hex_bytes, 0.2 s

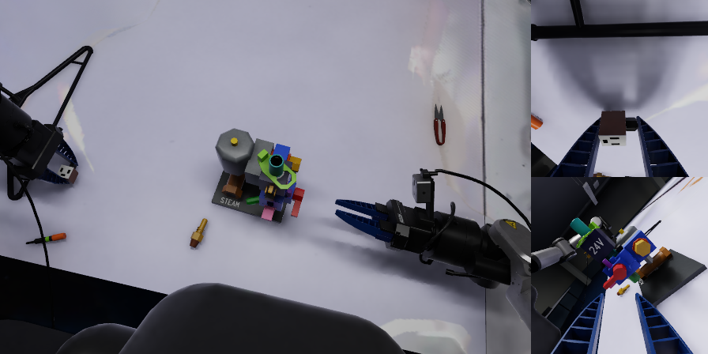R 143 650 191, -96 -4 29, 18 71 68, 39. L -437 747 309, 24 96 -12, 21 7 98, 42. Camera 776, 0 93 37, 100 0 0

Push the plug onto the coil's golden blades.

8008008008008008009BF81A7CE7DF8EE9A782BFFF
